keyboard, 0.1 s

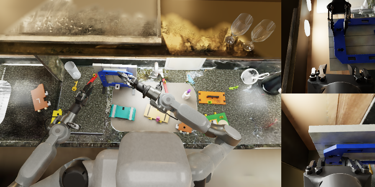R -105 975 457, -85 -1 53, -1 100 1, 44. L -251 952 378, 46 5 88, -6 100 -3, 58. Camera 1217, 1 94 33, 100 -1 0

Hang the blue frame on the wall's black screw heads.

R> f2 z15
